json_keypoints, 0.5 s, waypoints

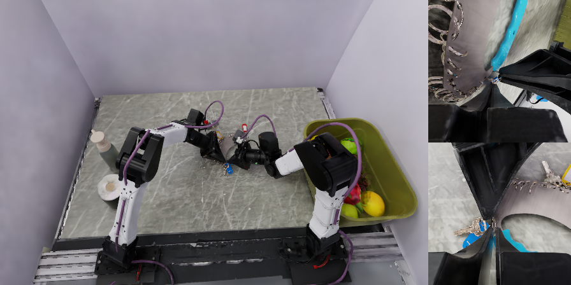R 350 -63 34, 38 84 -39, 90 -42 -3, 4. L 362 -30 31, -9 -78 -61, -11 -61 79, 2. Camera -141 19 881, 57 -2 -82, -6 -100 -2
{"right": {"points": [305.0, -163.7, 80.5, 339.4, -57.7, 34.4, 361.5, -68.0, 33.6]}, "left": {"points": [372.4, 64.0, 104.8, 360.5, -36.8, 39.8, 362.9, -23.4, 22.4]}}

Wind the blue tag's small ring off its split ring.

{"right": {"points": [302.9, -166.1, 82.7, 339.1, -59.2, 40.7, 358.3, -67.9, 40.2]}, "left": {"points": [372.0, 63.7, 108.1, 359.1, -37.1, 43.5, 361.5, -25.2, 27.6]}}
